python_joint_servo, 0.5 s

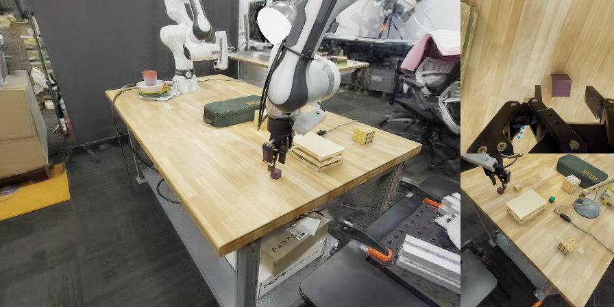R joints 13 26 -4 -139 8 165 -14, 478 67 47, 0 0 -100, -26 97 0, 57. Camera 16 563 460, 72 -50 -49, -58 -82 -1
arm.servo_j([0.235, 0.457, -0.071, -2.418, 0.137, 2.880, -0.250])
arm.gripper.move(0.057)

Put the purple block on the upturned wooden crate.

arm.servo_j([0.226, 0.470, -0.065, -2.413, 0.141, 2.892, -0.261])
arm.gripper.move(0.058)
